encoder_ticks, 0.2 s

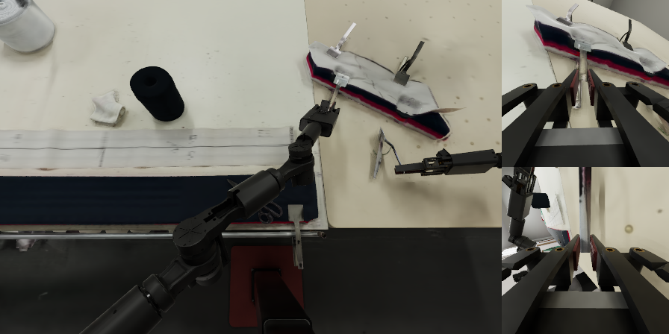R joints -91 61 136 -61 93 115 -7, 471 -410 59, 3 87 -49, -13 -48 -87, 15. L joints 12 115 -38 -9 -8 21 -76, 717 -189 75, 69 -50 -52, -40 -86 30, 15. Camera 281 125 742, 29 -2 -96, -1 -100 2
1018,2737,3593,1351,3109,3353,1971,15,2181,3357,1616,1947,1953,2288,1182,15

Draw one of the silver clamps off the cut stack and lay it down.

1019,2738,3593,1354,3106,3355,1976,0,2181,3357,1617,1947,1953,2288,1182,0
